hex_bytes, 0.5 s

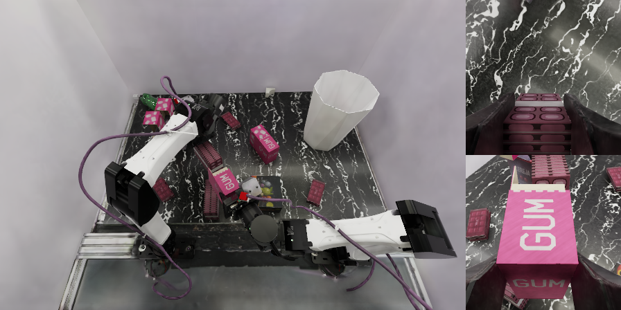R -23 609 243, -52 7 85, 86 7 51, 54. L -146 648 456, -38 78 50, 83 4 56, 48. Camera 850, -2 86 51, 100 2 0

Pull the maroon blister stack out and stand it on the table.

8027FE77480380B802D9E7C08048707DB6F1897F52
